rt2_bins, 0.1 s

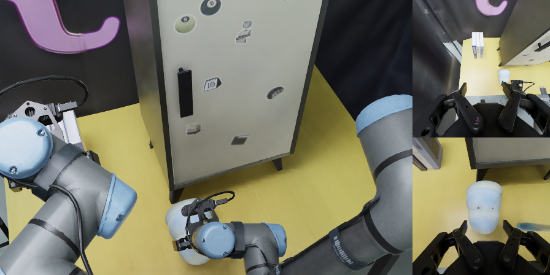R 403 144 117, 49 -2 -87, -4 -100 0, 87. L 379 412 570, 48 -3 -88, -1 -100 3, 88. Camera -190 322 1307, 60 -20 -77, -32 -95 0

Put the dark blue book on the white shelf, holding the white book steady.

0 128 128 132 128 128 128 12 128 128 128 128 128 128 0
